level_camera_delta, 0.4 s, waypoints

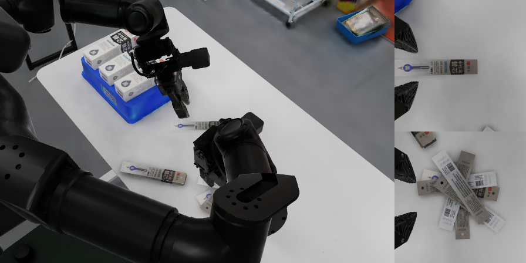R 60 951 520, 7 100 7, 69 0 -72, 46. L -26 985 814, 32 95 1, 1 0 -100, 46. Camera 1064, 0 80 60, 100 -1 0

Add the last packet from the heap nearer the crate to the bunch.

R500500500500500500501 L540568499500500500501
